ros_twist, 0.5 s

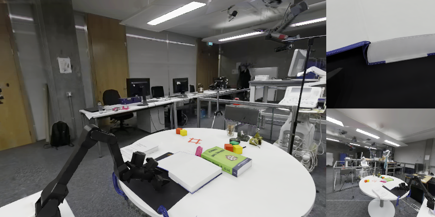R 503 -90 28, 86 -32 -40, -35 -94 2, 86. Camera -35 -651 564, 69 70 -20, 71 -70 -4

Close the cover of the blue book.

twist: {linear: {x: 0.037, y: -0.005, z: -0.019}, angular: {x: -0.01, y: 0.03, z: -0.01}}
gripper: {position: 0.086}
